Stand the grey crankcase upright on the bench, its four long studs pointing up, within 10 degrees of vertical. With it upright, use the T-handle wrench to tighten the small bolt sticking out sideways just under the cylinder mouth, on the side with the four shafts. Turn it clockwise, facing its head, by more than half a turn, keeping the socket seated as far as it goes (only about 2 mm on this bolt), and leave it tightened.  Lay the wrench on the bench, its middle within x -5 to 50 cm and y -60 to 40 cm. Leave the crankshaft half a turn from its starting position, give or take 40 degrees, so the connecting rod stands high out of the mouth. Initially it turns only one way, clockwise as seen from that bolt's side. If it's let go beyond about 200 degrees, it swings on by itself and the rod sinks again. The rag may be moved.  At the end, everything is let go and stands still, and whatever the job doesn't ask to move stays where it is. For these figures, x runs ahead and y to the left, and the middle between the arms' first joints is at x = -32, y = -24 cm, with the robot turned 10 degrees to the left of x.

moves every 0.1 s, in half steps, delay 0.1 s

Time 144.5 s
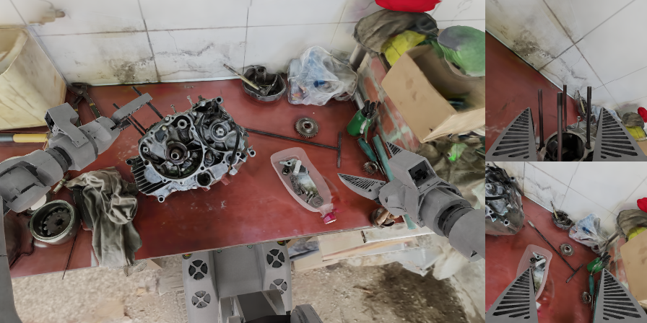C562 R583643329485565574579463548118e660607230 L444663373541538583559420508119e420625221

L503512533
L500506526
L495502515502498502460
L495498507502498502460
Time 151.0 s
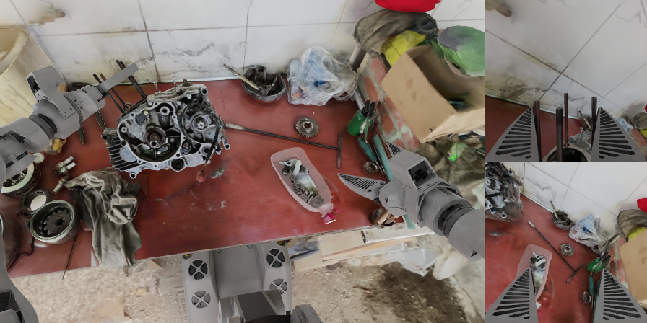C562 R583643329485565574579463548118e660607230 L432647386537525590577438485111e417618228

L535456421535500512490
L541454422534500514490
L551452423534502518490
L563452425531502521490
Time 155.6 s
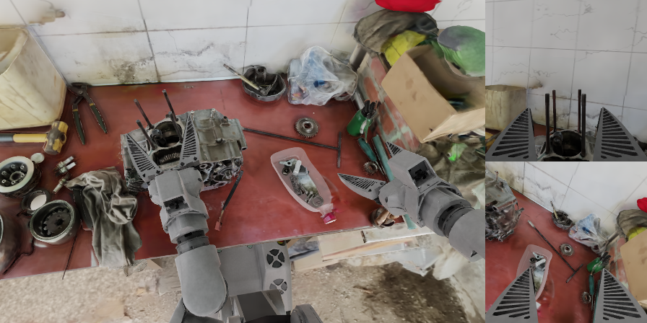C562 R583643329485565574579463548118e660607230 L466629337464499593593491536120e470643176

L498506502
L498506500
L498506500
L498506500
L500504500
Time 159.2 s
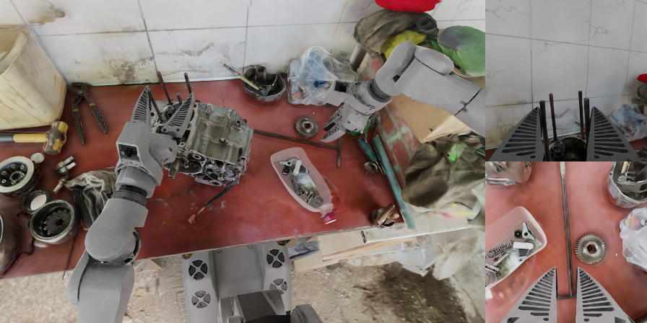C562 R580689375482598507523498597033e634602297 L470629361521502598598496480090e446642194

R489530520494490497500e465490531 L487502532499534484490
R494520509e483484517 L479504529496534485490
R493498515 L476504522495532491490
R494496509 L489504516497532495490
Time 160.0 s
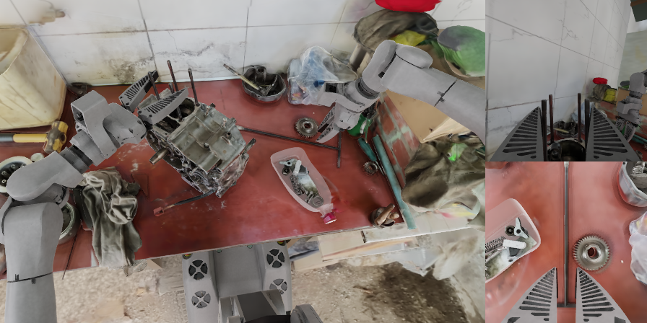C562 R579695376483599503519501598033e629600302 L470629367564500577576487436088e428633217

R500490510 L503502509498532500490
L505502507498532502490
R502502498 L505502507500532502490
R503504496 L505502505500528502490
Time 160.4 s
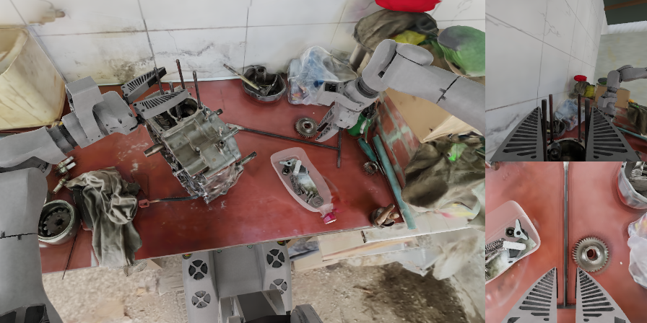C562 R578693378483598504519500598033e629599302 L472629368581500559558486420087e422625233

L503502505500524502490
L503500494504514503490e484458538
Re501484504 L504496487508508503490e479468505
Re501482504 L496500485505502505490
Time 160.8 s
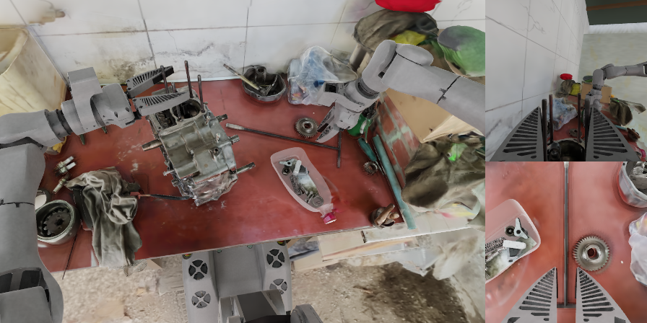C562 R579695377483599503519501598033e629598302 L474629366588499548548489413087e420619243

R501492508 L498500489506500503490
L499500496504498501533
R502504498 L498500500502498500533e493490495
R503504496 L498500502500498500530e492490497
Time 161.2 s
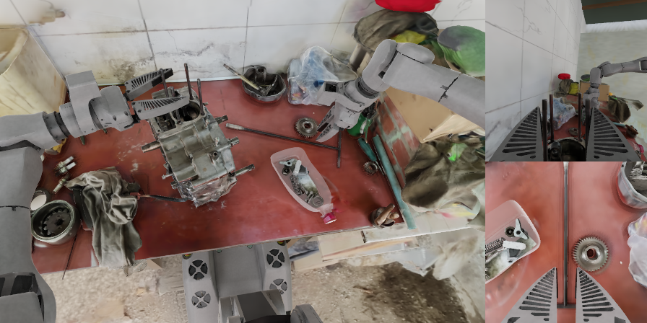C562 R579693378483598504519499598033e630597302 L474630365587500549548490413113e419618242

L496494499502500500506
L500490498
L500492498
L500494498
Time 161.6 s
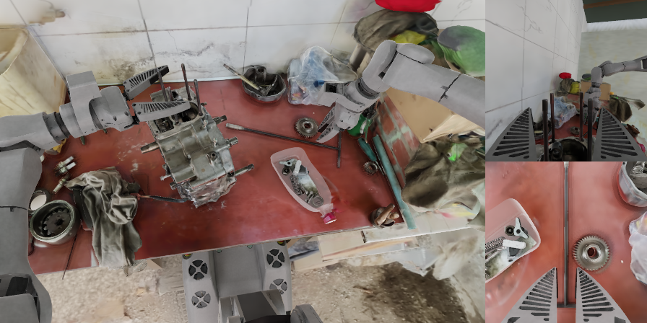C562 R579694378483599504519500598033e630596302 L474629365587500549549491413118e418617241

L500496498
hold
hold
hold
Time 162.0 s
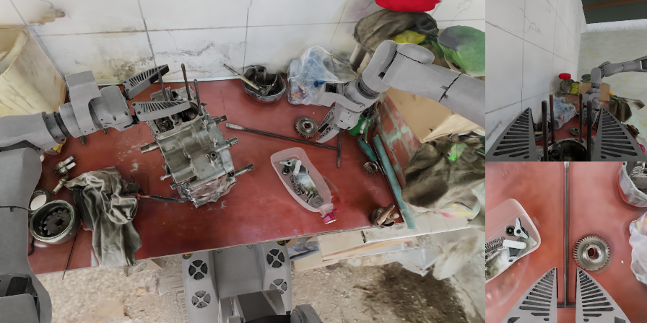C562 R579694378483599504519500598033e629596303 L474629365587500549548491413118e418617240

hold
R498504500498500498500 L491500494500498500500
R498508500499500494500 L482500487500496500500
R498516502498500489500 L467502478498488502500
R501520504498500486500 L460506471498482502500e476480427
R498522502496500485500 L468516462496476501500e476476399
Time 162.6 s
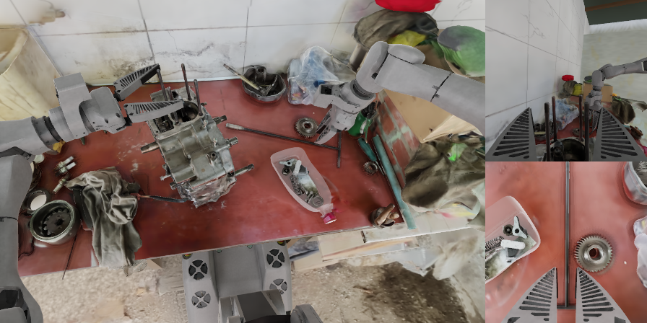C562 R578697377489599502519500598033e625597305 L468626362584499555555492417118e416616231

R498522502497500483500 L474520463495470505500
R497520504498500486500 L494524463493466505500
R495518503498500488500e465494518 L510530465491464503500
R500514502499500492500e478492513 L520532467491464503500
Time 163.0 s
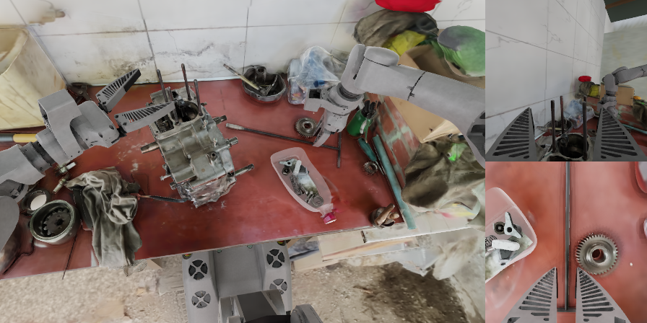C562 R578702377499600499518501598033e619598308 L463625357567501574574494433118e415613210

R497504508 L521530469492462501500
R499506504 L525528474494462501500
R500508498 L526524478493462503500
R501508496 L523514484493462503500
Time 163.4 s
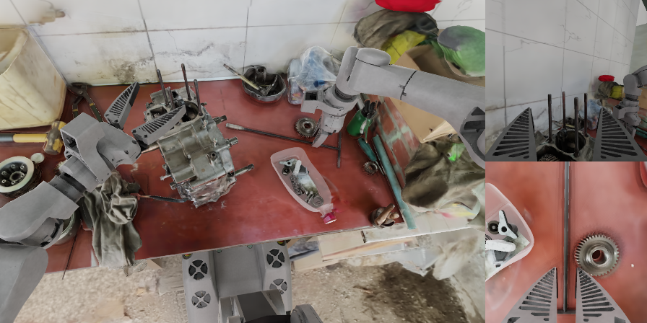C562 R578702378500600501518499598033e617597309 L467627354544504590590493457118e419615193

R500504498 L521510485495462503500
R500504498 L522510489497462504500
R500504498 L519504493497462504500
Re497490504 L519498495497462504500
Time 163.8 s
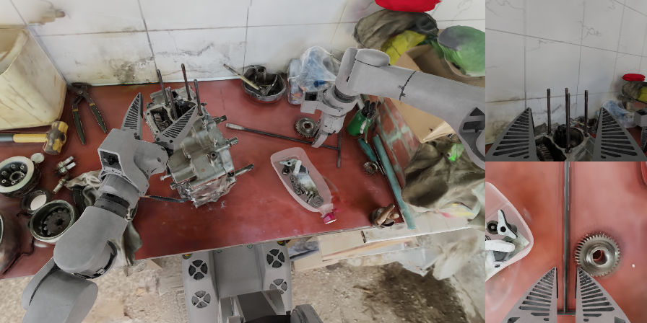C562 R578703378500600500518500598033e617597309 L471630352517507598598493483118e425621189

Re497488504 L516492499499462504500
R498492510 L514486502501462504500
R500496502 L511482506501460506500
L508478513501458506500
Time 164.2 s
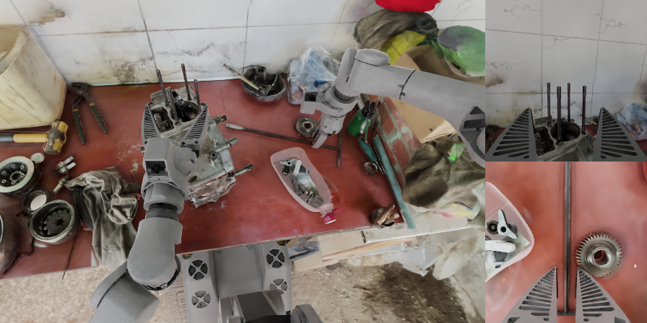C562 R578703378500600500519500598033e617596310 L476632351490510599599496510118e435635199

L505474519503458505500
L500476522503460505500e638586586
L500482522501460504500e654570576
L503494519500462500500
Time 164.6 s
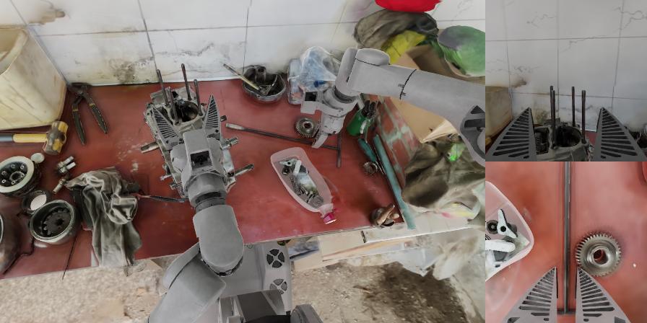C562 R578703378500600500519500598033e617596310 L478630354463509592593499537118e456650215

L503492521500466502500
L499494516500478502500e606512524
L499500508498486500500
L498504502498492500500
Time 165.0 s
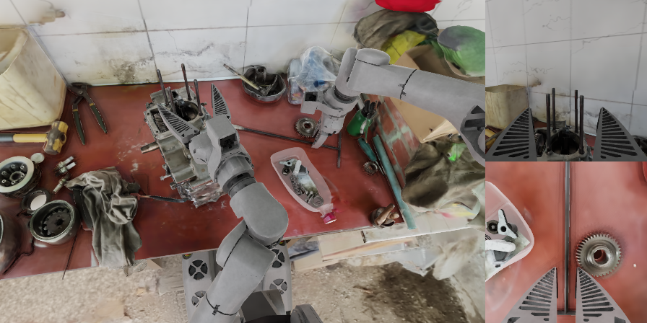C562 R578703378500600500519500598033e617596310 L478629357448509585586500552118e475655222

L496500499
L494496497
L492496497
L492496497
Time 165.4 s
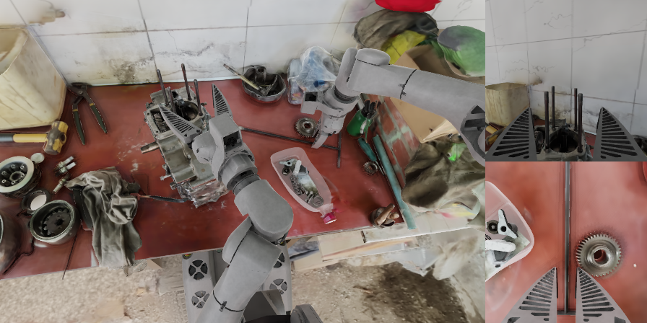C562 R578703378500600500519500598033e617596310 L479629357447509585585500553118e478655223

L494498499
hold
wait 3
L497500504
L495500507
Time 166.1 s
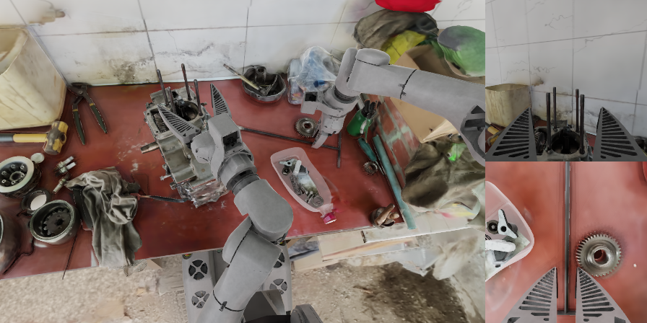C562 R578703378500600500519500598033e617596310 L478629357447509584584500553118e479655223

L489502516e515500496
L488504526e523500496
L490510527
L490508527
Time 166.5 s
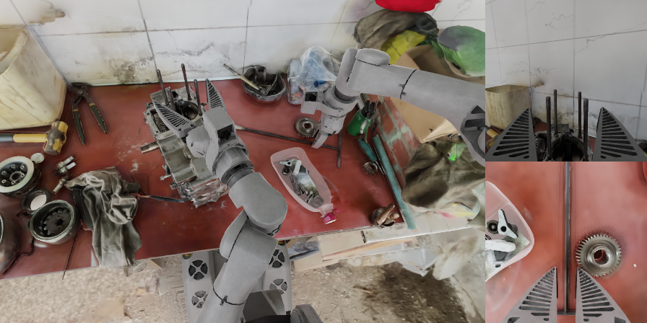C562 R578703378500600500519500598033e617596310 L474630361446509584584501554118e480655224

L492502523
L499500518
L504500511503502496460
L507500507503502496460e511500496
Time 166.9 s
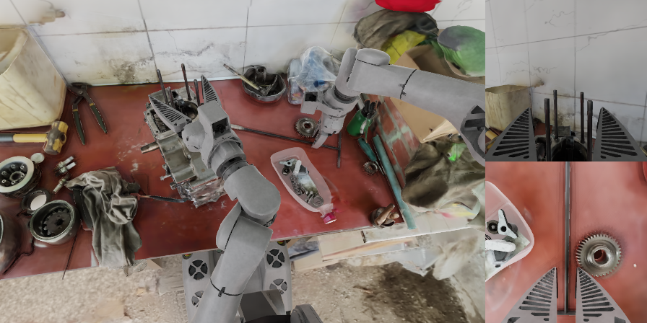C562 R578703378500600500519500598033e617596310 L472629364446508584584501554100e480655225

L508502503500502498460e509500493
L500502500500500500460
L500502500500502500460
L500502500500502500460
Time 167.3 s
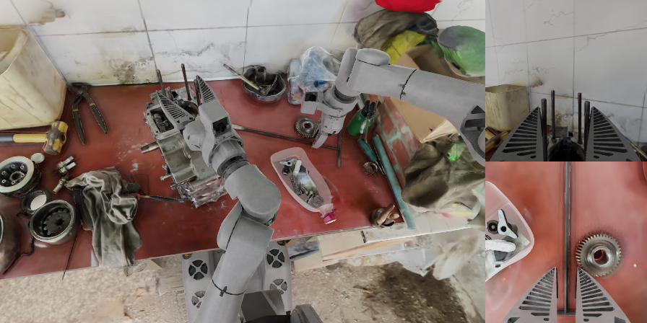C562 R578703378500600500519500598033e617596310 L473630365447509584584500554088e481655225

Re496500501 Le491500503
L497502506498500498490
L496502513494500497490
L497504520492506497490
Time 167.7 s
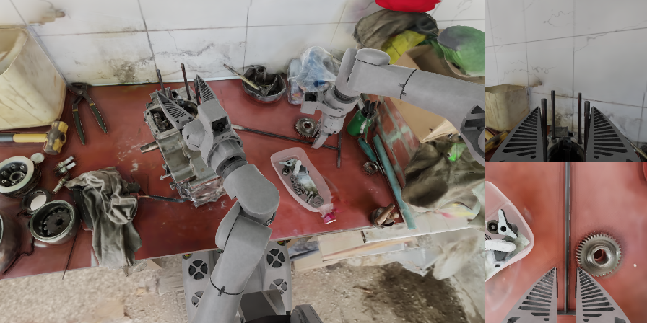C562 R578703378500600500519500598033e617596310 L472630366447510584585500553088e480655226

L498504522492514497490
L508502515496528499490
L515502509498540500490e446502448
L520502501500544500490e433498438
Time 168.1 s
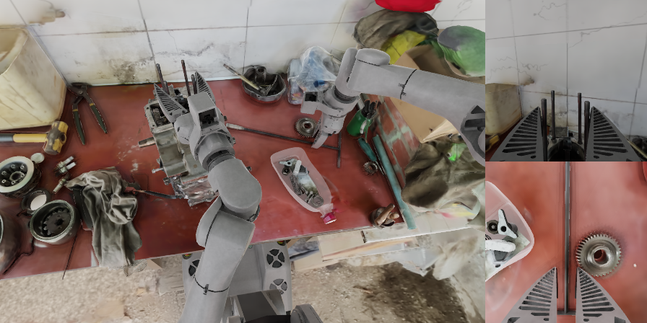C562 R578703378500600500519500598033e617596310 L472630370462513592592501538088e473654223

L519502495500542500490
L523502496500544502490
L523502494498544502490
L521502493498544502490
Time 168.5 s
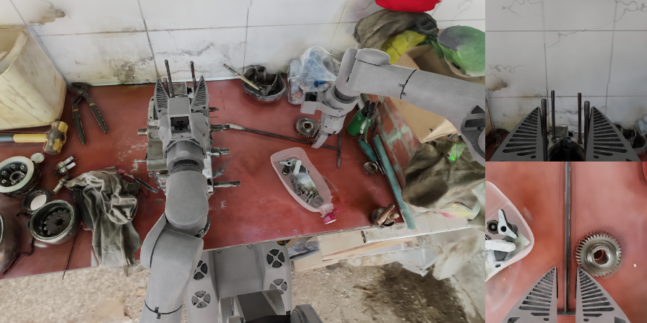C562 R578703378500600500519500598033e617596310 L475630369491513599600500509088e459651213

L521502493500544502490
L521502493500544500490
L521502493500542500490
L522502491500542500490
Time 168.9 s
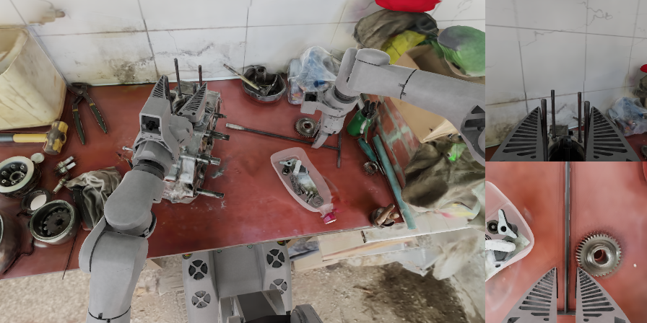C562 R578703378500600500519500598033e617596310 L477630368520514597598501480088e445645208

L522502491500544500490
L522502491500544500490
L520502491500544500490
L510500486502538498490
